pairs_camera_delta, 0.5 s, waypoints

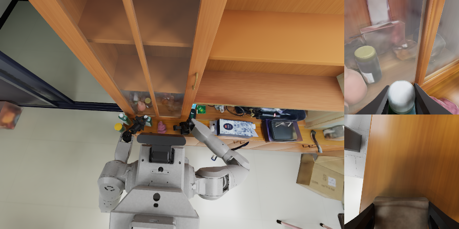R 83 142 1314, -30 35 88, -11 -94 34, 58. L -211 23 1168, 52 -64 56, 83 52 -18, 29. Camera 1274, 0 -34 -94

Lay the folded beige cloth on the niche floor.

R: position x=+6 y=-13 z=-35 rotation rx=+1.2 ry=+0.3 rz=+0.7 grip=-10 | L: position x=+3 y=-5 z=-24 rotation rx=-0.5 ry=+0.1 rz=+0.4 grip=-29
